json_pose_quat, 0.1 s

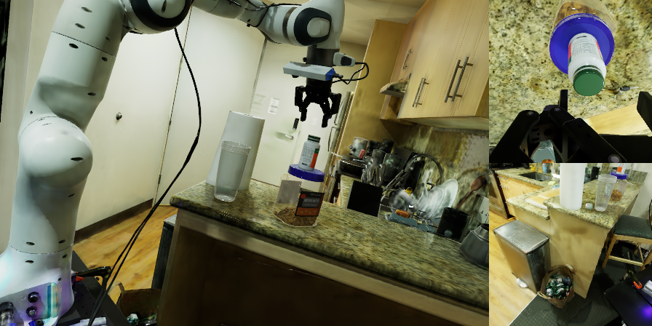R 666 -107 318, 30 4 -95, -5 100 3, 71. Camera -200 -668 344, 72 67 -19, 69 -69 22
{"arm": {"position": [0.666, -0.107, 0.318], "rotation": [0.151, -0.023, 0.988, 0.016], "gripper": 0.071}}

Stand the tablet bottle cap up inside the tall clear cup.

{"arm": {"position": [0.661, -0.114, 0.319], "rotation": [0.140, -0.008, 0.990, 0.001]}}
